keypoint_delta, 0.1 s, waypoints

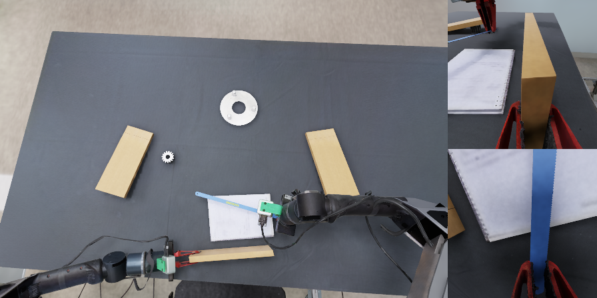R 166 813 -22, -14 98 -11, 26 14 96, 12. L -95 819 -136, 98 16 7, 7 1 -100, 16. Camera 872, -1 97 24, 100 1 0

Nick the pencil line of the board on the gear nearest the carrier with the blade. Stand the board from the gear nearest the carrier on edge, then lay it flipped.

R493517497520506527511499506 L498503498498507518500507486
